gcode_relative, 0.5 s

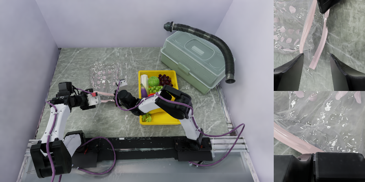R 290 137 23, 69 58 -43, 50 -82 -29, 0. L 235 242 115, 45 -65 -62, -87 -17 -46, 50. Camera -206 22 942, 51 -2 -86, -2 -100 1

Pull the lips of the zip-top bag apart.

T2 G91 G1 X0.4 Y-3.6 Z-14.0 A-0.1 B0.2 C0.4 S50.4
